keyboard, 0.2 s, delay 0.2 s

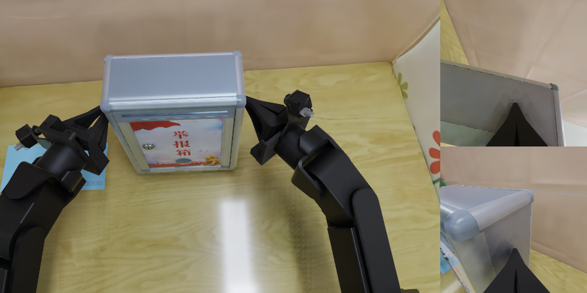R 69 530 291, -65 11 75, 76 6 65, 0. L -164 539 276, 43 12 89, -18 -96 22, 0. Camera 764, 4 93 37, 100 -5 0

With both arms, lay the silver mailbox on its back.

R> d1 r1 s22 k1 L> a1 r1 s21 j1
